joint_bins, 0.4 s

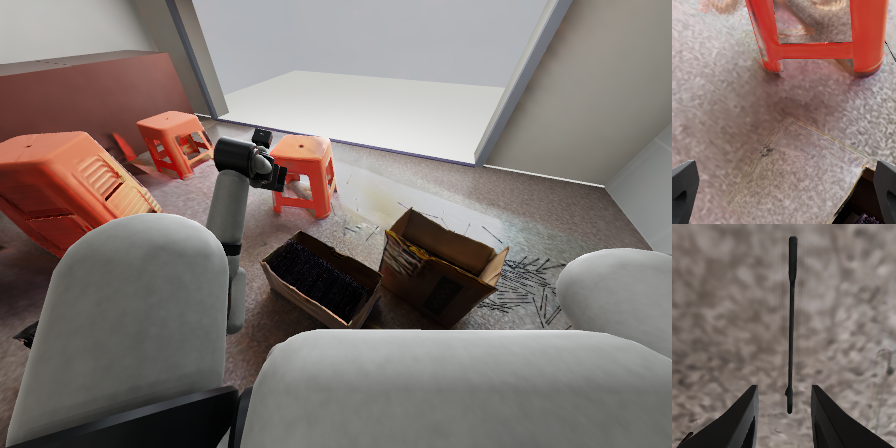R joints 5 85 -71 -73 -23 -9 7, 11 -511 46, -1 -2 -100, 100 9 -1, 26. L joints -11 19 6 -130 11 88 -2, 596 273 429, 74 11 -66, -4 -98 -21, 89. Torso joints 52. Base. Camera 63 60 774, 71 1 -71, 0 -100 0

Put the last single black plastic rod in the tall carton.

138 110 141 148 123 122 128 67 128 128 128 128 128 128 128 252 128 128 128 128
